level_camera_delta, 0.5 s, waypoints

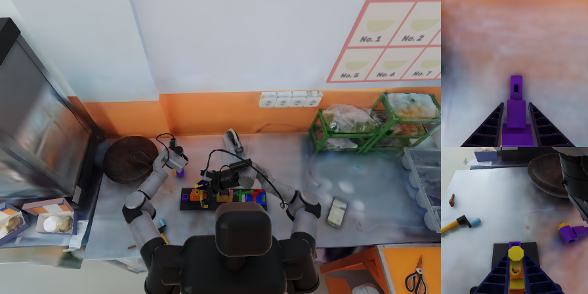R -105 1139 480, -87 49 1, 1 0 100, 17. L -233 1259 680, -8 87 48, 99 0 16, 32. Camera 1320, 1 85 53, 100 -1 0

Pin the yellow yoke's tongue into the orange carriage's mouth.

R500508500501499499483 L500500500500500500501
